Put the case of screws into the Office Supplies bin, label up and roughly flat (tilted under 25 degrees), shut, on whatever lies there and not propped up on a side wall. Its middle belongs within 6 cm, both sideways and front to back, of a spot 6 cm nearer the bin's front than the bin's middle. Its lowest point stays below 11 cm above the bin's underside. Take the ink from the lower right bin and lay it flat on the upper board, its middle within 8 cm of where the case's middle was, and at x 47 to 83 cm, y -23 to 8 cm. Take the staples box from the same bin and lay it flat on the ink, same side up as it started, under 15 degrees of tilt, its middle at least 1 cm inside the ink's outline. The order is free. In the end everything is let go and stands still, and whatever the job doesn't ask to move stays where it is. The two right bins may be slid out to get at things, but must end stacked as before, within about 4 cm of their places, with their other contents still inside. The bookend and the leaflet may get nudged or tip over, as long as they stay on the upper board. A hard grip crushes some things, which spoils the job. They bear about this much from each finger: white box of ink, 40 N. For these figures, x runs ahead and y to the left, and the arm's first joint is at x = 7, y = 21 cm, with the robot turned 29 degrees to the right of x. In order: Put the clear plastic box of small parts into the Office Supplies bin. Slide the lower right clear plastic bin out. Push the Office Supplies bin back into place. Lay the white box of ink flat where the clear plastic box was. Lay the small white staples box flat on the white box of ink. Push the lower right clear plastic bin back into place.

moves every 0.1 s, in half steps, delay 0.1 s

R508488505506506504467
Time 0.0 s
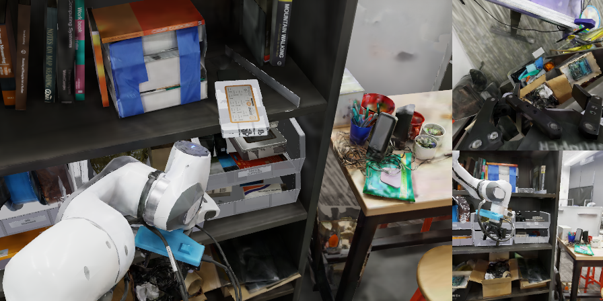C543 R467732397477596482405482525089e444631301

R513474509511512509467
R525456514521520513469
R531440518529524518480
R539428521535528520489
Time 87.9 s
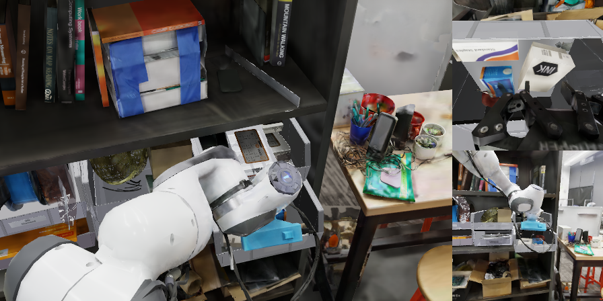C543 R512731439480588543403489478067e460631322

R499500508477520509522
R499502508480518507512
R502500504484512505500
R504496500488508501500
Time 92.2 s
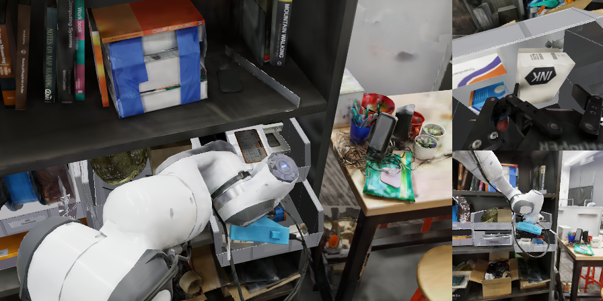C543 R509739442475590535403475494089e460633332

R509546519503494484500
R513548519504492474500
R511548517502490468500
R511540515502488466500
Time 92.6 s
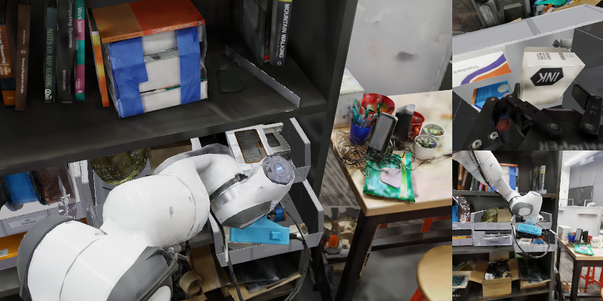C543 R510742443480591536402482493089e459633333

R507528510502490476500
R504520506501494486500
R502514504501496492500
R500512504500496496500
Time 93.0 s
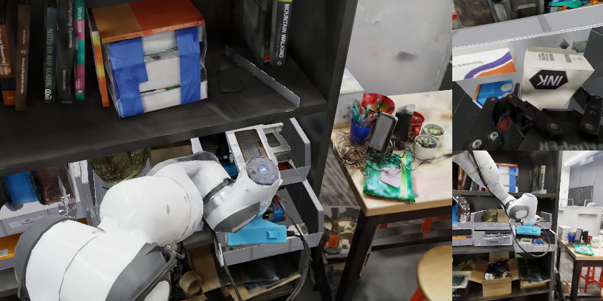C543 R512745444490593536401493490088e459633333

R500510504
R500510504
R500510504
R500510504
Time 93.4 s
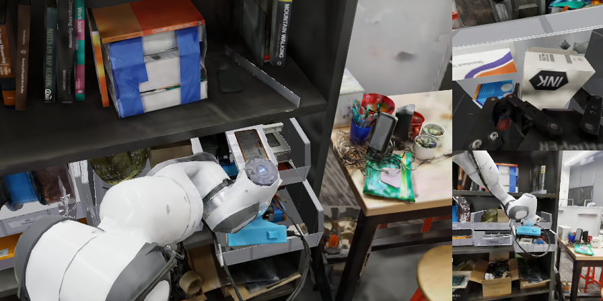C543 R512745444490593536401494489088e459633334

R500508504
R500506504
R498502504
R498498504
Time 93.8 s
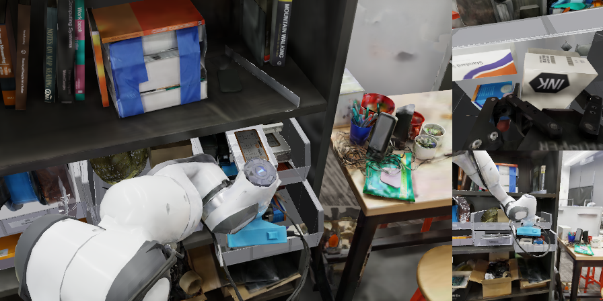C543 R512746444491593536401495488088e458633334

R498498504
R498496504
R498496504
R498496504
R500496504
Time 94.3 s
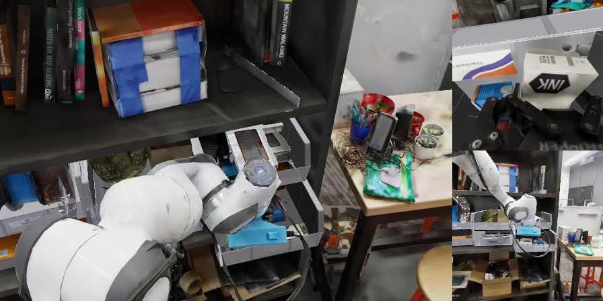C543 R512747445491593536401495488088e458634335

R500498502
R500498502
hold
hold
